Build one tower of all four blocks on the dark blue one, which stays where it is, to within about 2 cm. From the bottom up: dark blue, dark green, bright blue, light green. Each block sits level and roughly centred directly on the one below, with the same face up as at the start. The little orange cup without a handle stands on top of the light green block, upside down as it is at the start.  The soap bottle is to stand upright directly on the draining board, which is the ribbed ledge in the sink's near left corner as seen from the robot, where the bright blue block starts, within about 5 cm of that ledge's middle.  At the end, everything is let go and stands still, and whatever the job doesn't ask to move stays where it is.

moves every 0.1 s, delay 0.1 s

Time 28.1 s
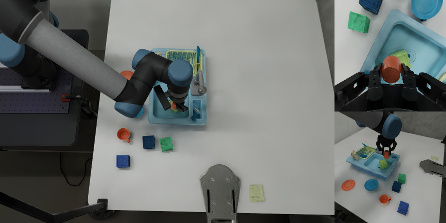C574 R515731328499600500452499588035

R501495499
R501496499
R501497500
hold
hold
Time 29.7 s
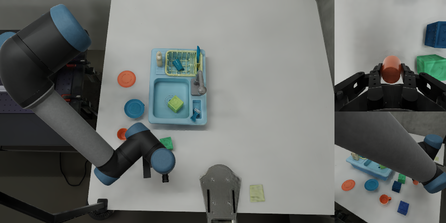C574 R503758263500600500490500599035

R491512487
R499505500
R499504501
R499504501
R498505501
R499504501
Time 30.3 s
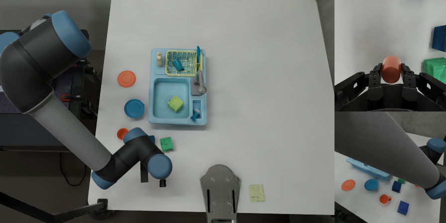C574 R501760259501600500492500600035

R499503501
hold
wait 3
R500505500
R501509500
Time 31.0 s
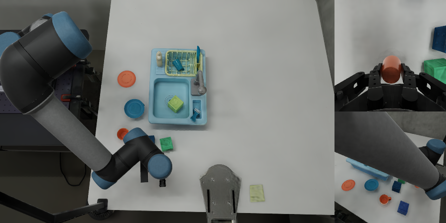C574 R501761259500600500492500600035

R501513500
R501513500
R502513500
R502513499
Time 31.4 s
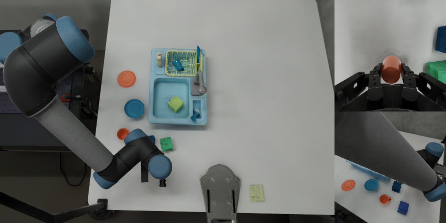C574 R500766260500600500492500600035

R502511499
R501509500
R501505500
R501504499
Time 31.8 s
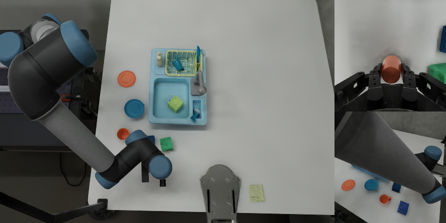C574 R501770260500600500492500600035

R501503499
R501502499
R501500499500500500527
R501499500500500500527
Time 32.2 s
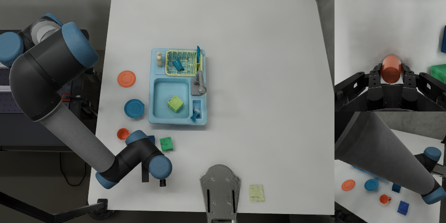C574 R501771260500600500492500600035

R501500500500500500527
R501500500500500500519
R501492500500500500518
R501485500500500500510
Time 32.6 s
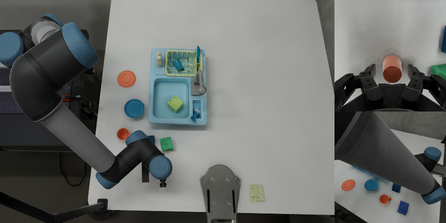C574 R501771259500600500492500600062

R501469503500500500509
R502459506
R503458517500496500500
R504466526499492500500
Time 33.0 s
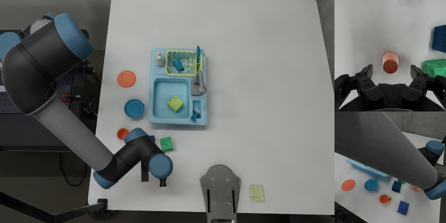C574 R501761261500600501492499600072

R503480521499493500500
R502488509499497499500
R501495501
R501495500
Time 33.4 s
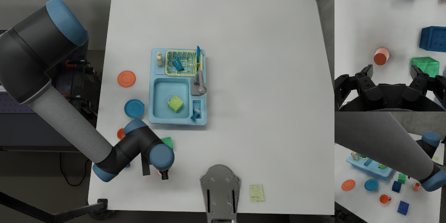C574 R502756267500600500485500599072

R501495500
R501495500
R500497500
hold
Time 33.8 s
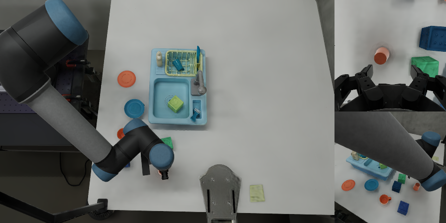C574 R502755267500600500485500599072

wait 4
R505504524500498500500
R511512568500494500500
R512515586500492500500
R507509556500495500500
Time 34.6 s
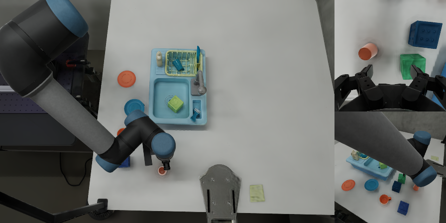C574 R504757281500600500481500598072

R502502517
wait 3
R500506500500499500500
R500511500
R499516500
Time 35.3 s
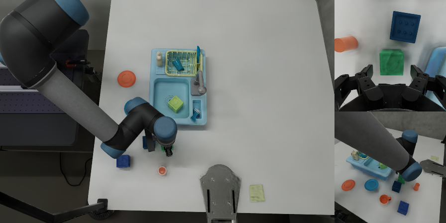C574 R505759290501600500478500598072

R499518501
R499520501
R498521501
R499518501
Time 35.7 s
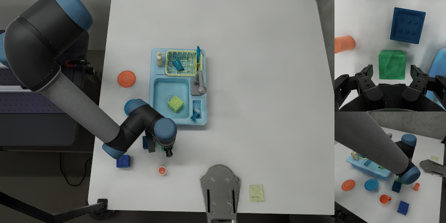C574 R505764290501600499477501597072

R499516501
R499513500501499501460
R499511501501499501460
R499507501501499501460
